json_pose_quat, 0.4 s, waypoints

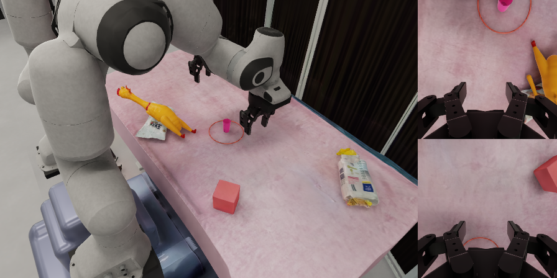R 522 -168 180, 0 0 -100, -100 -3 0, 62. L 538 194 178, 0 0 -100, -96 -29 0, 58. Camera -1 -704 843, 38 60 -70, 84 -54 0
{"right": {"position": [0.522, -0.168, 0.180], "rotation": [0.001, -0.718, 0.697, 0.001], "gripper": 0.062}, "left": {"position": [0.538, 0.194, 0.178], "rotation": [0.001, 0.804, -0.594, 0.000], "gripper": 0.058}}

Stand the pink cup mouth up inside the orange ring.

{"done": true}
